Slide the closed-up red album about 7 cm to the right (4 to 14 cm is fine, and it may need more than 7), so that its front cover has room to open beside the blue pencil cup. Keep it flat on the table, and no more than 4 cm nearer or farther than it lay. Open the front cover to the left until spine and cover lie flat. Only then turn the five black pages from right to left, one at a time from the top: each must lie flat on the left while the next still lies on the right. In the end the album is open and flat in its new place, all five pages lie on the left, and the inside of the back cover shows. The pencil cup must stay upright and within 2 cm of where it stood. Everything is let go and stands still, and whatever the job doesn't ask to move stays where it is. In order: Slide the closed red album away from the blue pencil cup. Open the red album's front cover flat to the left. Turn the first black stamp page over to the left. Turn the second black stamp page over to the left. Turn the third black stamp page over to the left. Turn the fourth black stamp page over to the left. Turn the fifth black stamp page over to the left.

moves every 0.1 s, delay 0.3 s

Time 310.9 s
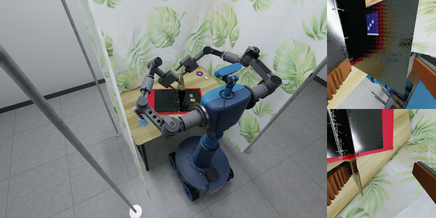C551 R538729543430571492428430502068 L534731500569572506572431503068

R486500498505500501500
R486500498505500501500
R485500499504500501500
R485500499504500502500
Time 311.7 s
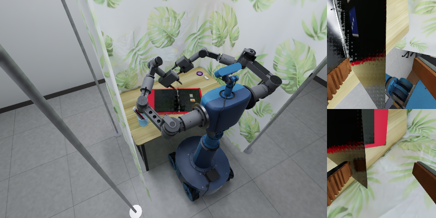C551 R527728543428569501431428494068 L534730500569572506572431502068

R508492501 L487504499
R507492500500500499500 L486504500
R506494501 L489504500
R507501502501499498500 L491504500
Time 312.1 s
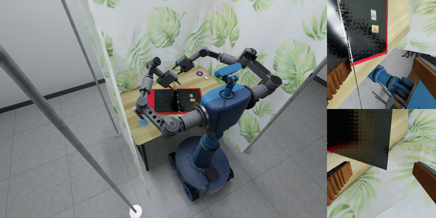C551 R530726542429571501429429493068 L530732499569572506572431502068

R508508503501498497500 L490505500
R509511503501497497500 L490505499
R509511503502497497500 L490505499
R509511503502497497500 L490505500
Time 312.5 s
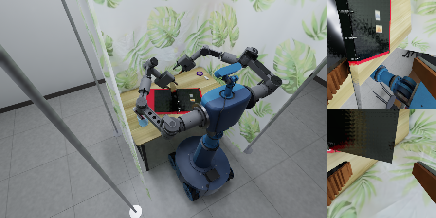C551 R533726543431573501428432491068 L525734499569572506572431502068

R509511503502496497500 L490505500
R509511503501497497500 L490505500
R506507502 L494504500
R506507502501498498500 L495504500
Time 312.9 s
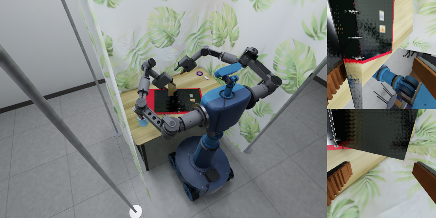C551 R536730544434575499426435485068 L521735499569572506572430502068

R508510503502496498500 L492506500
R509511503501496497500 L491507499
R510510503501497497500 L491507499
R509510501501497498500 L491506500
